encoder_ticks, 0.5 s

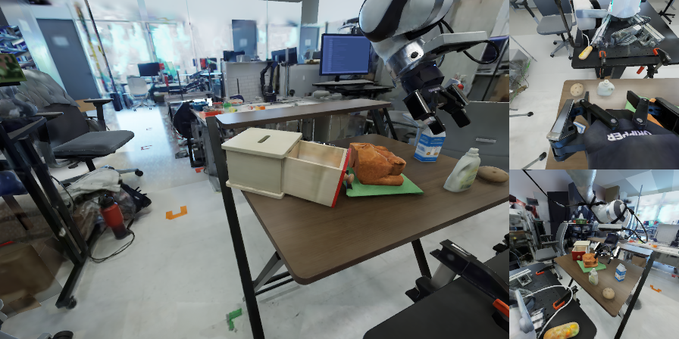R joints 2 53 -14 -74 -1 83 -13, 526 -118 125, -71 -7 -70, -5 100 -4, 87. Camera 244 441 268, 85 -27 -45, -32 -95 -4
2070,2649,1889,1208,2040,2991,1903,87

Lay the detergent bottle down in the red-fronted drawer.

2062,2669,1892,1239,2065,2964,1898,87
